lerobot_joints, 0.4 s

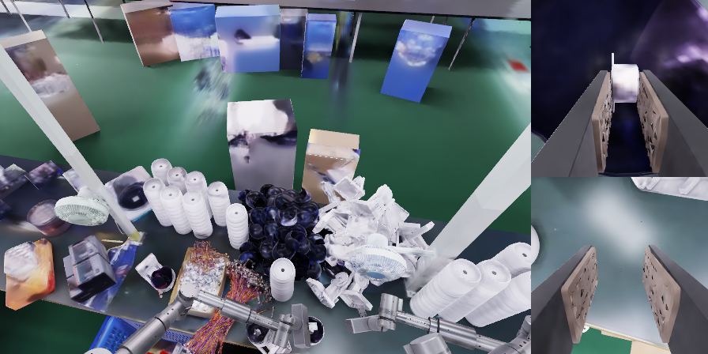R joints 108 -42 -129 -129 46 74 64, 240 -379 148, 25 3 -97, 11 -99 0, 29. L joints 21 114 -1 -69 -48 49 -22, 239 -183 66, 8 -38 -92, -100 1 -9, 15. Camera -66 -12 1433, 66 0 -75, -2 -100 -2
{"right_j1.pos": 107.8, "right_j2.pos": -41.8, "right_j3.pos": -128.9, "right_j4.pos": -128.5, "right_j5.pos": 46.1, "right_j6.pos": 74.1, "right_j7.pos": 64.4, "right_grip.pos": 37, "left_j1.pos": 21.3, "left_j2.pos": 114.0, "left_j3.pos": -1.1, "left_j4.pos": -69.4, "left_j5.pos": -47.6, "left_j6.pos": 49.3, "left_j7.pos": -22.2, "left_grip.pos": 20}

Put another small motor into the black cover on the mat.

{"right_j1.pos": 107.8, "right_j2.pos": -41.8, "right_j3.pos": -128.9, "right_j4.pos": -128.5, "right_j5.pos": 46.1, "right_j6.pos": 74.1, "right_j7.pos": 64.4, "right_grip.pos": 37, "left_j1.pos": 21.7, "left_j2.pos": 114.7, "left_j3.pos": -0.6, "left_j4.pos": -67.7, "left_j5.pos": -47.6, "left_j6.pos": 48.4, "left_j7.pos": -21.8, "left_grip.pos": 12}
